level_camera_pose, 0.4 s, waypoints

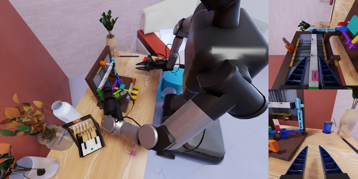R 20 719 742, -99 11 2, 1 -5 100, 34. L -183 590 455, -23 1 97, 0 100 -1, 34. Camera 796, -1 83 56, 100 1 0
R505680436401511502501495600034 L454648364477501597500600499034

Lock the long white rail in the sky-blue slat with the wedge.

R548690449412545484481498598033
